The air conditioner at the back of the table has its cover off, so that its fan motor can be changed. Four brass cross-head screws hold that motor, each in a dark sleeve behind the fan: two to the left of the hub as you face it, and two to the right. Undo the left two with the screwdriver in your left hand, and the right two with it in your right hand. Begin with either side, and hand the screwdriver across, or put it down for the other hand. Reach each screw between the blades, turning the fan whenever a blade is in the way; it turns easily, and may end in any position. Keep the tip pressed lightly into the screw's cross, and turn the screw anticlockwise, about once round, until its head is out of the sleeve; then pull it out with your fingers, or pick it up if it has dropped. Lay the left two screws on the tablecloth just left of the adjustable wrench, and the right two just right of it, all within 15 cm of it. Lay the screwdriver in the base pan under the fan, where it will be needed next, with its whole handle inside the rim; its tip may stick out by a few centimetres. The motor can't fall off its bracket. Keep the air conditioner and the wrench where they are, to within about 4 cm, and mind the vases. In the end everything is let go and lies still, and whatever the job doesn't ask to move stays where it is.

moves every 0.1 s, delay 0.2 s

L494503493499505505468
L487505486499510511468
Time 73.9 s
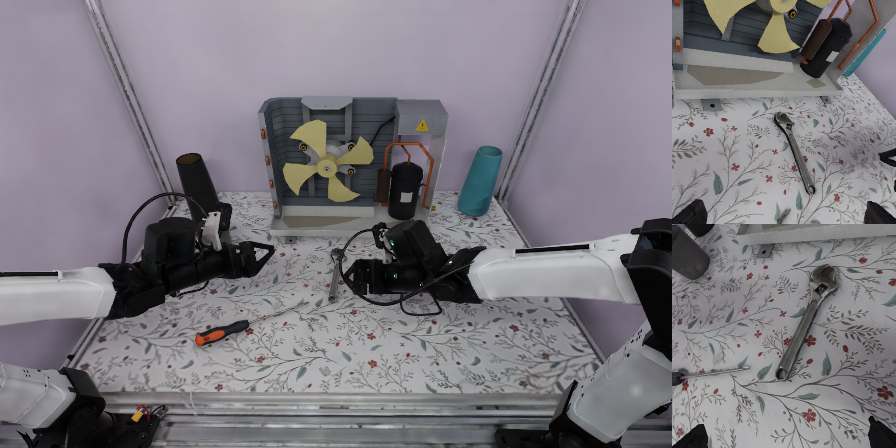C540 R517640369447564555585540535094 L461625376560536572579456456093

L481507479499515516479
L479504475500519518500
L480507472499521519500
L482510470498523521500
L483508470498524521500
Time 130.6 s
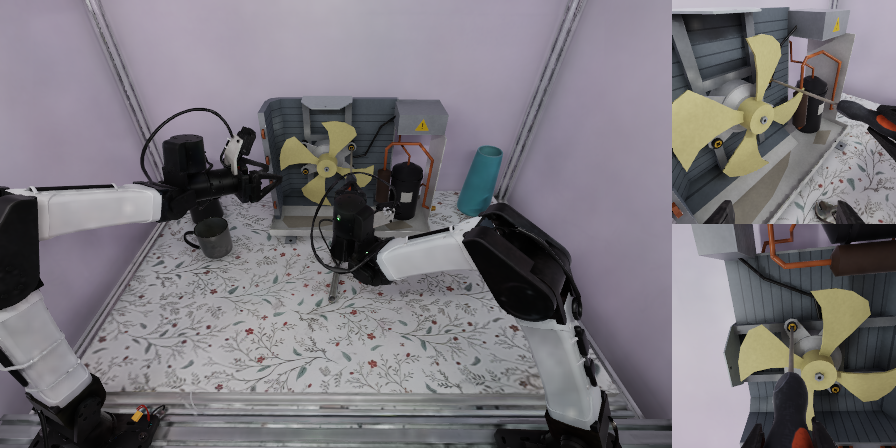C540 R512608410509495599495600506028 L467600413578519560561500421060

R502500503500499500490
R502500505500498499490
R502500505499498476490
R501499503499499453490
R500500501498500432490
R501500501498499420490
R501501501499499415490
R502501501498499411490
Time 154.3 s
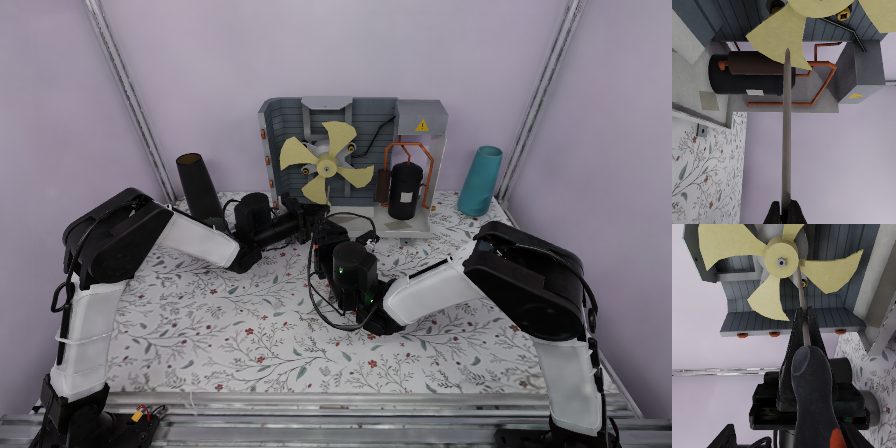C540 R493619387464498593497600501060 L497623411581501559501400501005

R496509503500469499500
R496507504500474499500
R497505504500479500500
R497505504501484500500
R497504504500488500500
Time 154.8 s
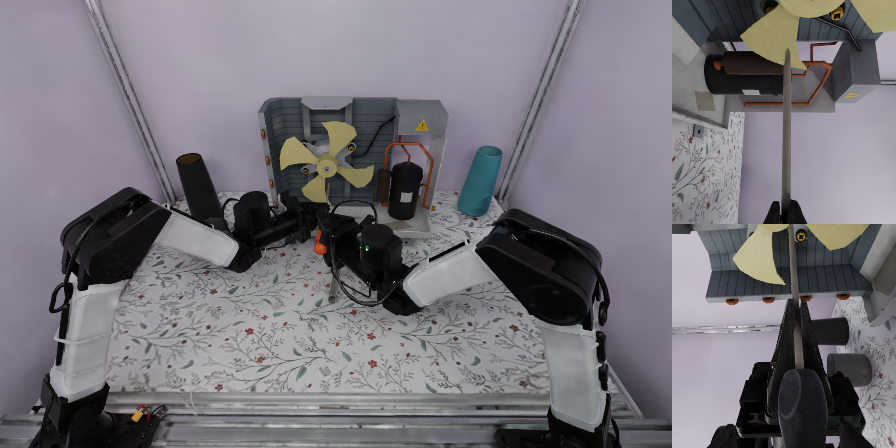C540 R493620392437499577498600500060 L497622411581501559501400500005

R497504507501491500500
R498505510500493500500
R499508512500494499500
R501513512499495498500
R501515511499497498500 L500503500
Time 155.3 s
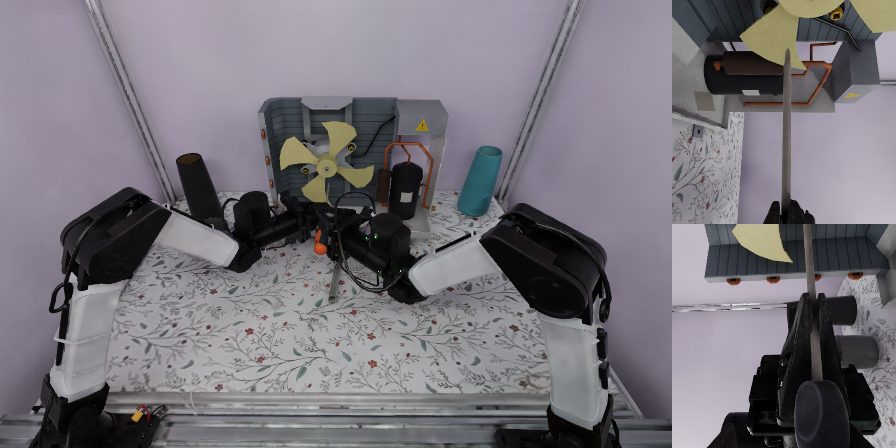C540 R491618393426497567496600501060 L497622411581500559500400500005

R501516509 L500504500
R501517507 L500504500
R501517506 L500504500
R501516507 L500503500
R501516507 L500503500
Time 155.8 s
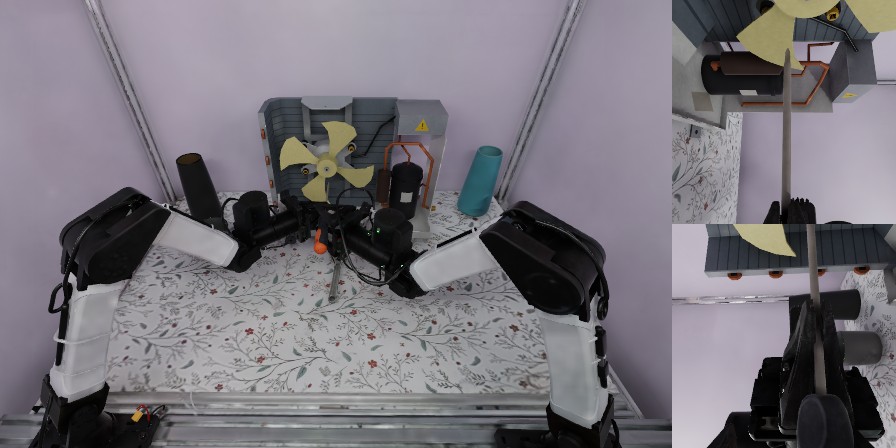C540 R491617394423496564496600501060 L497622411581500559500400500005

R502515506 L500503500
R502511505 L500502500
R502504502
hold
hold
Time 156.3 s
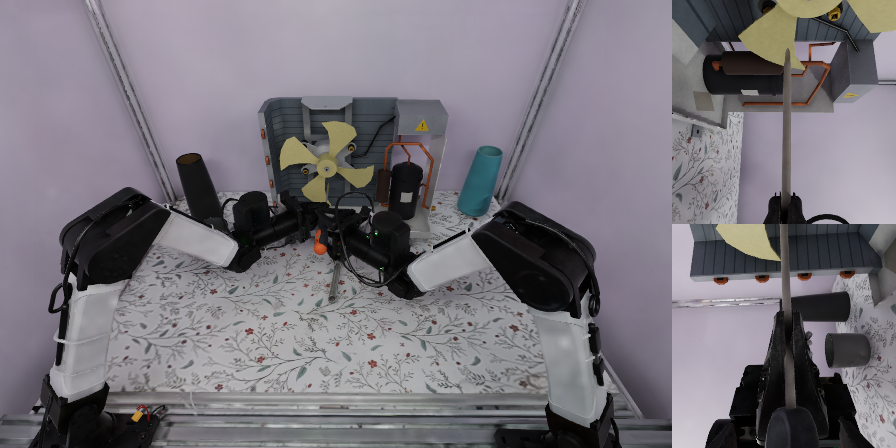C540 R491621396424499565498600499060 L497622411581500559500400500005

R501498500
R500498500
hold
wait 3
R500499500500500500460
R500500500500500500460
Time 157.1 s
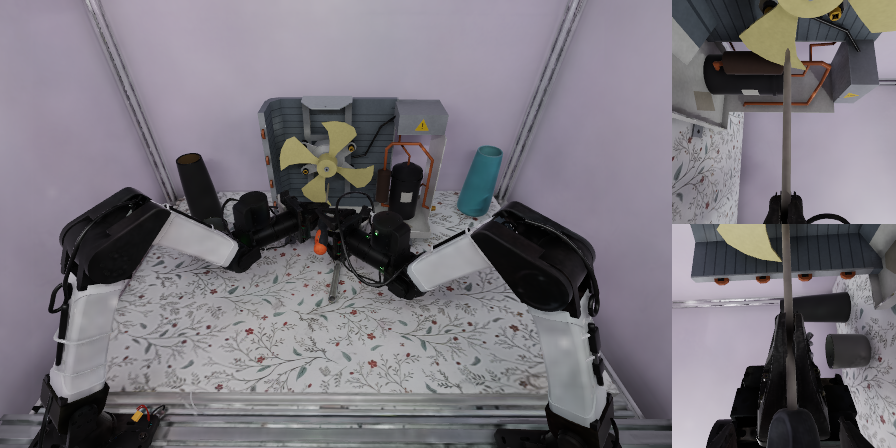C540 R492621396424499565498600499060 L497622411581500559500400500005

R500500500500500500460
R500498500500500501476 L500502501
R500498500500500501477
R500498500500500501477
R500498500
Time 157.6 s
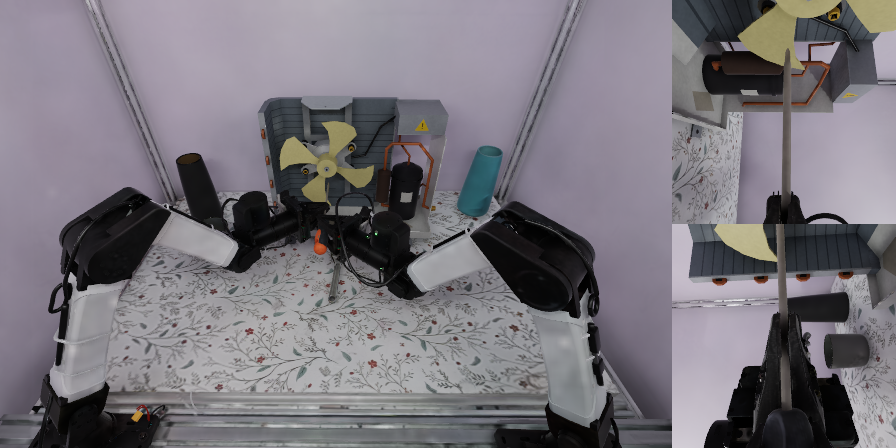C540 R492622396424499565498600499024 L497622411581500559500400500005

R500498499
R500498499
R500498499
R500498499
R500498499
R500498499
R500498499
hold
R500498499
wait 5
L501501500499500501540
L501501500499500501540
L501500500500500500540
R500503500 L501495500501500499531
R501504500 L501493500502500498526
R500504500 L501493500502500498515
